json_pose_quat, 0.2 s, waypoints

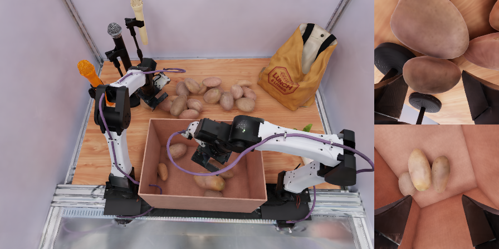R 79 -40 193, 18 31 -93, 89 -46 1, 91. L 420 277 35, 25 6 -97, -65 -73 -21, 91. Camera -200 15 947, 48 6 -88, 3 -100 -5
{"right": {"position": [0.079, -0.040, 0.193], "rotation": [0.089, -0.838, -0.514, -0.159], "gripper": 0.091}, "left": {"position": [0.420, 0.277, 0.035], "rotation": [0.071, -0.925, 0.359, -0.106], "gripper": 0.091}}

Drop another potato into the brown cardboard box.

{"right": {"position": [0.079, -0.042, 0.191], "rotation": [0.084, -0.838, -0.516, -0.153]}, "left": {"position": [0.426, 0.277, 0.029], "rotation": [0.073, -0.924, 0.356, -0.114]}}
